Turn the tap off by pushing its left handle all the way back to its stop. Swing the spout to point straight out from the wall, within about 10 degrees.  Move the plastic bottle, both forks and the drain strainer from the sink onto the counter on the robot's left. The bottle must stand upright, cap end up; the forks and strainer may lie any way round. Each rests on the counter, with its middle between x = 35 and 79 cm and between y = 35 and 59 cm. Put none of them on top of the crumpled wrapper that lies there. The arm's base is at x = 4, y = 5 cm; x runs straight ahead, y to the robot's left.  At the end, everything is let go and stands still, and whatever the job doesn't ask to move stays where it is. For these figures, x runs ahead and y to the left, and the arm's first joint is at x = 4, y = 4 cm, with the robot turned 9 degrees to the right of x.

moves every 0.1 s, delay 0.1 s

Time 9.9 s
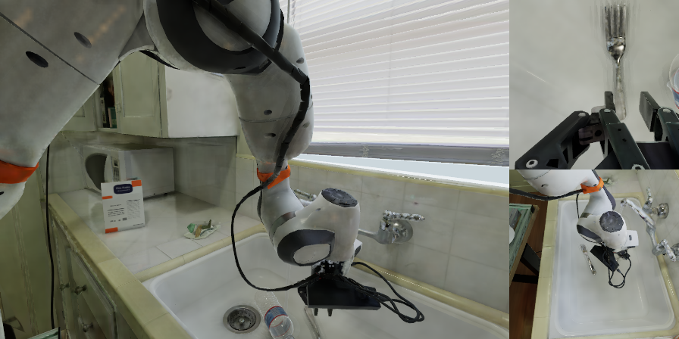C510 R545618392506595530400504507028e483472327

R494513505502493500500
R493512505501493501500
R493511504501494501500
R492511504501494501500
R491510504501494501500
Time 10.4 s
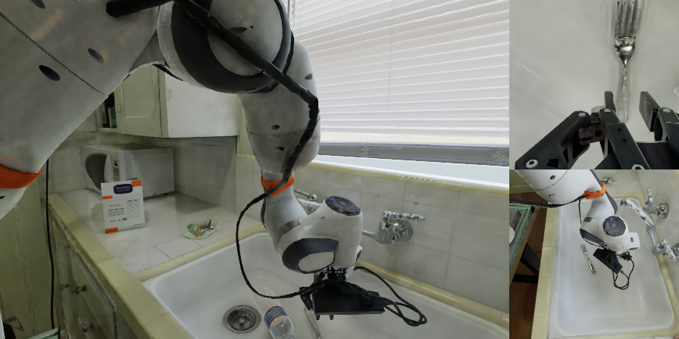C510 R547622394505595530400504502028e486476328

R490508503501495501500
R490505502501496501500
R489502501501496502500
R489501501501497502500
R488500501501497502500
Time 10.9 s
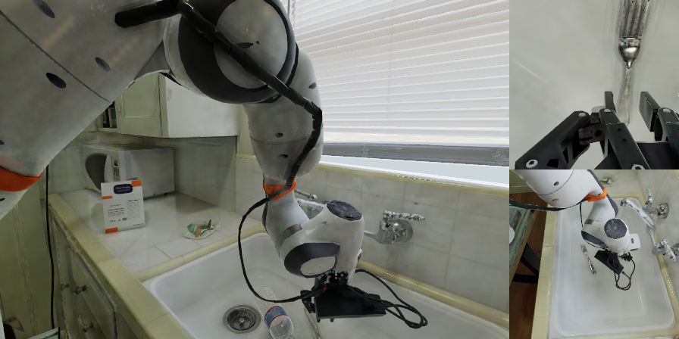C510 R547624395504595531400505499028e487478328

R489501500
R491501499
R493500497
R495499498
R497499498
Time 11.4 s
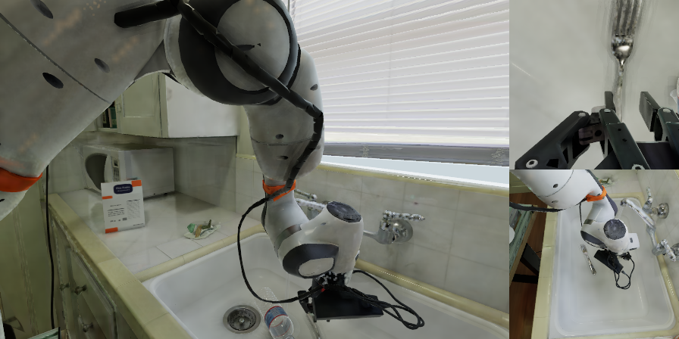C510 R545625395502595531400503497028e487478327

R499498499
R500497499
R500497499
R500497499
R500497500
R500497500
R500498500
hold
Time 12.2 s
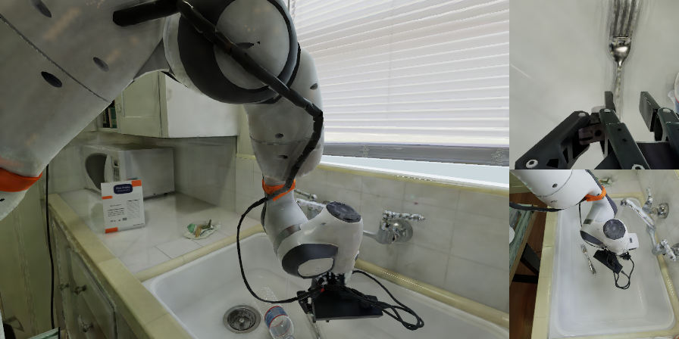C510 R545624395502595531400503497028e487478327

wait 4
R501512504
R502521507500501500500
R502528509500502500500
R504526509
R508527510
